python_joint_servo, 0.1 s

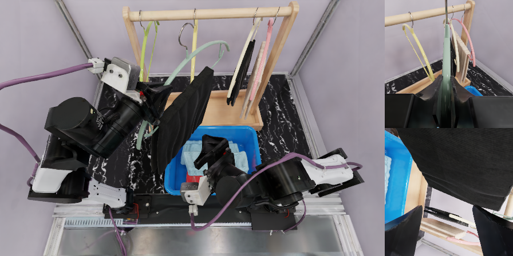R joints 105 80 108 -71 51 -47, 71 -15 427, 63 65 -42, 38 21 90, 71. L joints -84 73 125 -43 -48 2, 149 83 597, 81 -57 11, -58 -81 6, 11. Camera -165 22 957, 50 0 -87, -1 -100 -1
right.servo_j([1.827, 1.388, 1.885, -1.234, 0.886, -0.827])
right.gripper.move(0.071)
left.servo_j([-1.470, 1.282, 2.184, -0.753, -0.843, 0.043])
left.gripper.move(0.011)

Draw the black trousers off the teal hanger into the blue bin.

right.servo_j([1.813, 1.382, 1.896, -1.200, 0.869, -0.849])
right.gripper.move(0.070)
left.servo_j([-1.368, 1.203, 2.142, -0.936, -0.554, 0.011])
left.gripper.move(0.000)
